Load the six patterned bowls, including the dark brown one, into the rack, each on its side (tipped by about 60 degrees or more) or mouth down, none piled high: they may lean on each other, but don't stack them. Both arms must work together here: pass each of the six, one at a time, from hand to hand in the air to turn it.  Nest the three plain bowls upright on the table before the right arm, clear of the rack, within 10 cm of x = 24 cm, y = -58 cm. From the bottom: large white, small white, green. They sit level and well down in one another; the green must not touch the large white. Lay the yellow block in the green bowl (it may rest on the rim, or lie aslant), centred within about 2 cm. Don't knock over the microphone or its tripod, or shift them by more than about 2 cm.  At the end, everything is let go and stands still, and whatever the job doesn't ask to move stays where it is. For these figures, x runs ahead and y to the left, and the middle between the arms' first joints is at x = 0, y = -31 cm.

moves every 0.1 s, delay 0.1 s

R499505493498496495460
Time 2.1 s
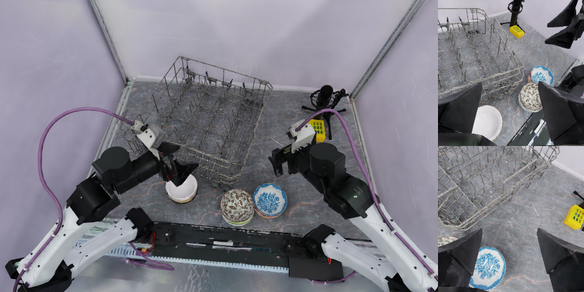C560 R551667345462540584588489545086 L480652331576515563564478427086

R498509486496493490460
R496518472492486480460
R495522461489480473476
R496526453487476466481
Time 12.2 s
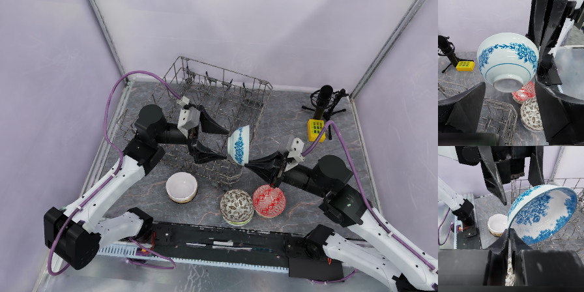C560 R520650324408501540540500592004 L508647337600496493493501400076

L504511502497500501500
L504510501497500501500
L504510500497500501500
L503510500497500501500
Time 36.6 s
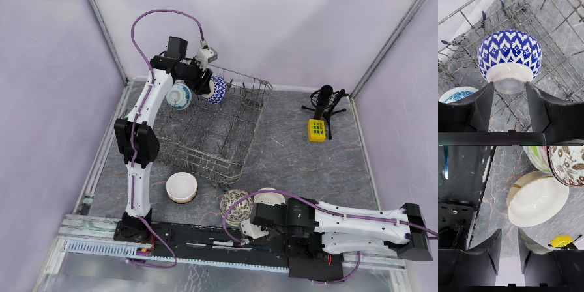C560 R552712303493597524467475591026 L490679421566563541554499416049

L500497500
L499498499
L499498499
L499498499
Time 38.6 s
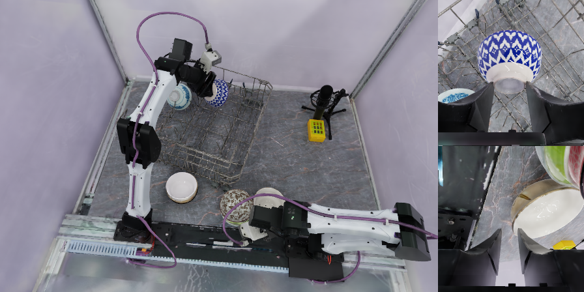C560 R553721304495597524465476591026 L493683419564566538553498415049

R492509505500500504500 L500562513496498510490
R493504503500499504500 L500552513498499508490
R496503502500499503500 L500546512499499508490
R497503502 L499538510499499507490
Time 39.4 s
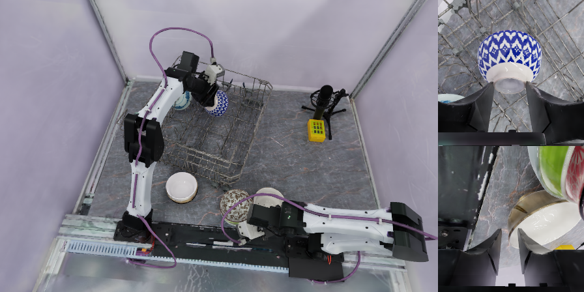C560 R551724306492597524465475590026 L494698420560571536554497416049

L497526506498500505490
L497522505499500505490
L498513504500500504490
L499502502
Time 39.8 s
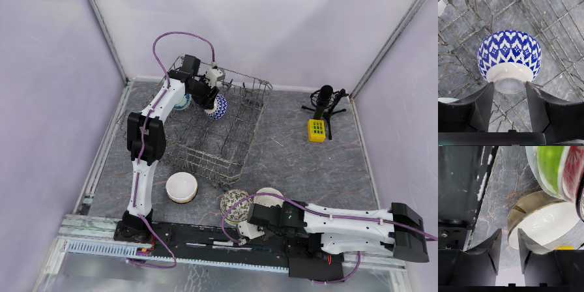C560 R551724306491597524465474590026 L493704421557574535554497416049

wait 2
L498500501
L498500501
L498500501
hold
R500500500500501500474 L499500501500500500514
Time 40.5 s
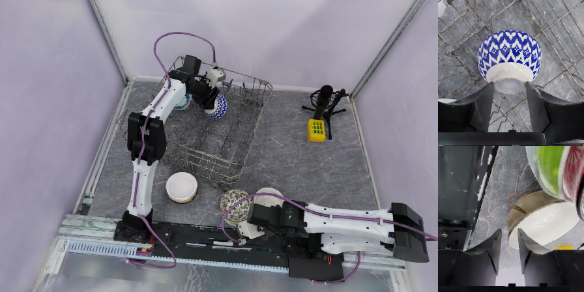C560 R551724306491597524465474590026 L493704421557574535554498416049

R500500500500501500474 L499500501500500500513
R500500500500501500484 L499500501500500500513
L501500498
L502500497
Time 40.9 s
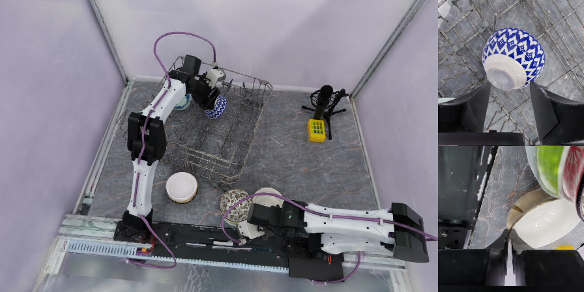C560 R551724306491597524465474590005 L493704422555575537554501416061

L502500497
L502500497
L502501496497500499500
L502503495497500499500
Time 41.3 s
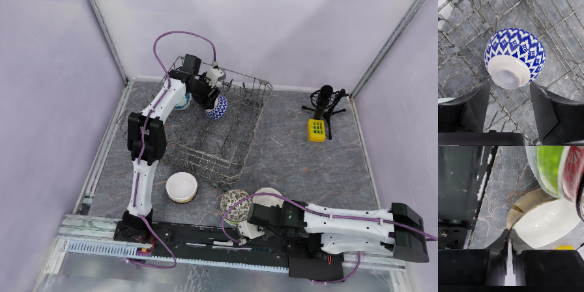C560 R551724306491597524465474590005 L493704423556574537554502416061

R503490500 L499493494497500499500
R505480501 L496483493
R509462501 L494469492
R511445503 L492460490
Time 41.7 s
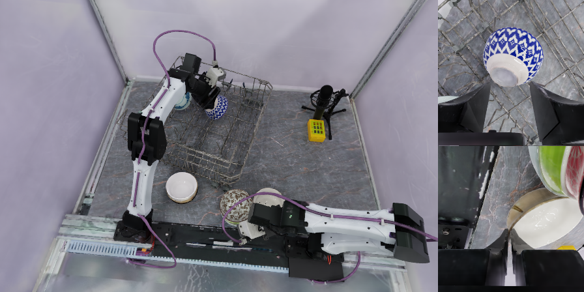C560 R553722305493597522466477591005 L493700422556574536554501416061

R505434507501501507496 L490456485500501496500
R502431509500501512496 L487457480500502494500
R492436512498503522496 L483449468503504487500
R481440514496503531496 L483430460509506480500
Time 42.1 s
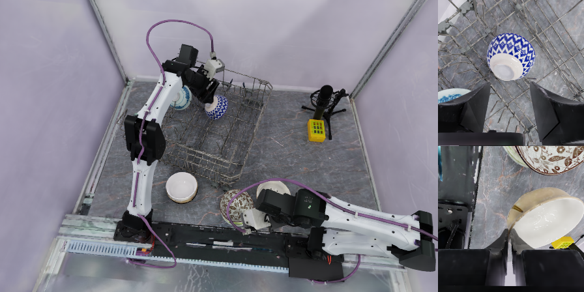C560 R551703308481595523476473593005 L491691419559572535553498415061

R470443515496504538496 L484418449514508476500
R461442515497503543496 L489409449519509474500
R451438516498502548496 L494424441517509477500
R445432518500502552496 L496444433512509482500
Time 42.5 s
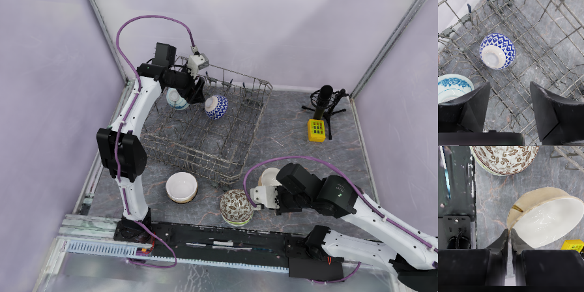C560 R548692312457588521496475597005 L485671405573557539549497413061

R442426520502503555496 L496465426507509488500
R440420520503504557496 L495475422504508492500
R440416520504504558496 L493481421503507494500
R442416520503505558496 L492485418501506496500
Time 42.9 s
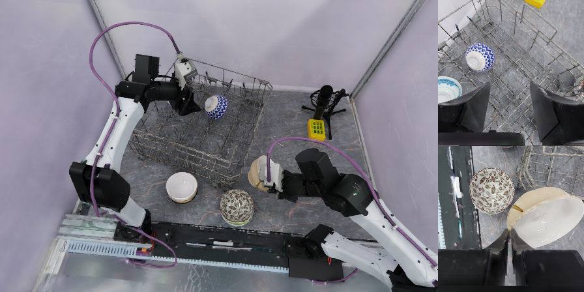C560 R537679317427564524517483597005 L483659383581545537542499409061

R447419520503505554496 L492489416500506497500
R452417519504505552496 L492493415498506498500
R462421516507504545496 L496496414497508495500
R470425511509503539496 L500498413497511492500
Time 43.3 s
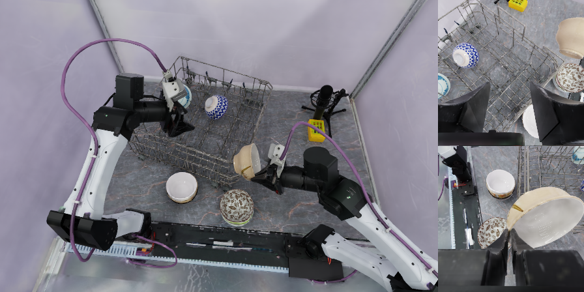C560 R524668323410532531532499595005 L480652359584540536538502408061

R480435506511501529496 L516502437497519483500
R487445502512500521496 L530503461498525475500
R492455502512500515496 L539503485498529472524
R495462501512499512496 L542499498500531473524
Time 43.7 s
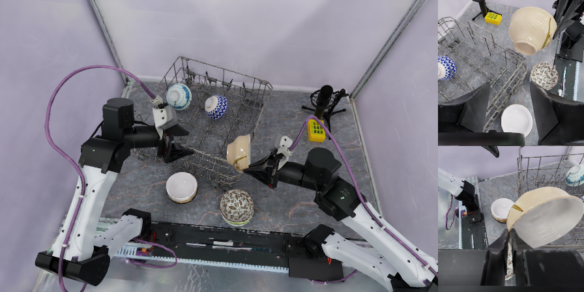C560 R519660325407515533534507594005 L484652340594525522523499403064

R495466500511499510496 L534488498504527477517
R496467500511499510496 L525483496507523481500
R496469500511500509496 L514485495507515488500
R497472500510500508496 L506488493506509493500
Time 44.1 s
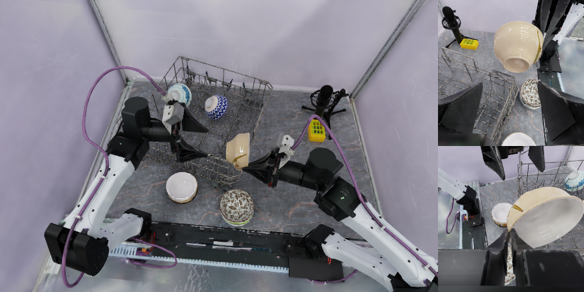C560 R518657325406511533534506594005 L494652342600505499499494400085

R499477501508500506496 L502493494504504496500
R500482501506500505496 L501500495
R501487502504501503496 L500504497
R501491501503501502496 L500507497
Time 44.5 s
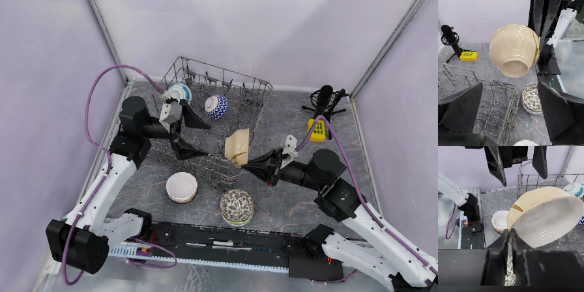C560 R518653325406504533533502594005 L495648341600500493493500400085

R501495501 L500506498
R501497501 L500503498
hold
hold
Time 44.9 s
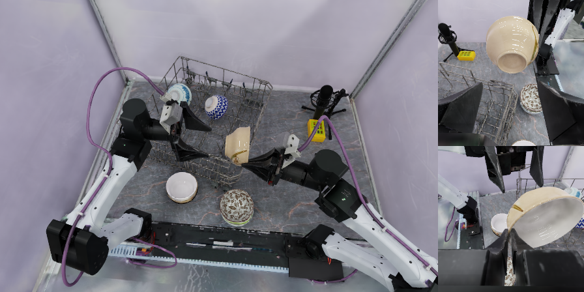C560 R518651325406502534534501594005 L495650340600500493493499400085

hold
L500502502
L500501502
L500501502
L500501502
L500501502
L500501502
hold
L509500500499501499500
L518501499
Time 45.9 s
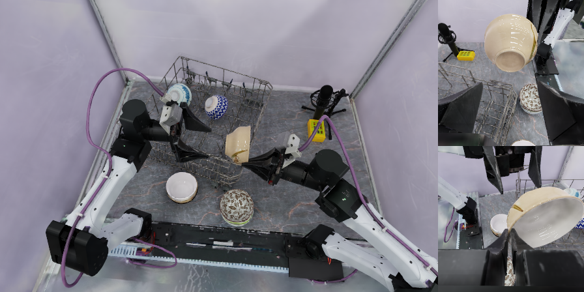C560 R518650325406502534534501594005 L495650340600500492492499400085

L525501498499502498500
L526500500499501498500
L521498503
L516497504501498498500
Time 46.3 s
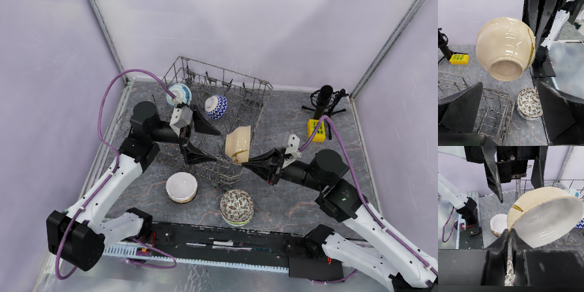C560 R518650325406502534534501594005 L503651338599499487487497401085

L513496504501497498500
L512495504501498498500
L508495504
L505496504
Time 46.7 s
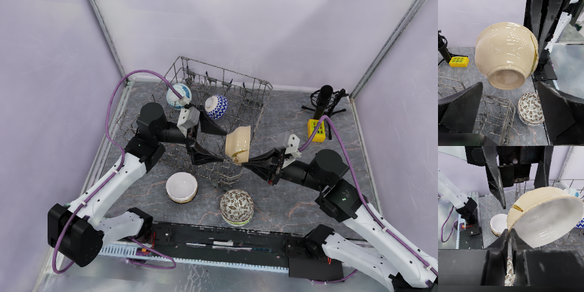C560 R518650325406502534534501594005 L506651338599498488488497401085

L502495503
L501494502
L501494501
L501494501
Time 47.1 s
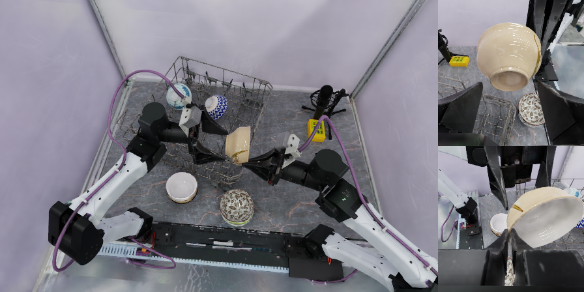C560 R518651325406502534534501594005 L507652338599498489489497401085

L501495501
L500495501
L500496501
L500496500
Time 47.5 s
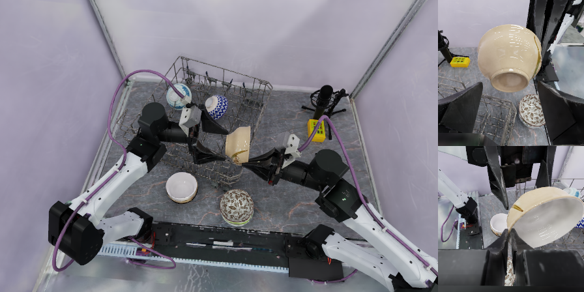C560 R518651325406502534534501594005 L507651339599498489489497401085

L500497500
L500497500
L500497500
L500497500
hold
